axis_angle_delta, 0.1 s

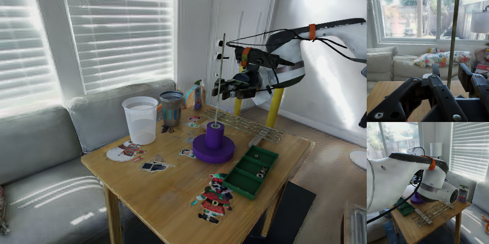R 561 -26 202, 27 96 0, 96 -27 1, 32. Camera 380 534 424, 41 -77 -48, -88 -48 2

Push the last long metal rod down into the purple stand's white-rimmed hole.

position: 0.1 0.0 0.1; rotation: 0.92 -0.27 0.28 0.2; gripper: 3.2
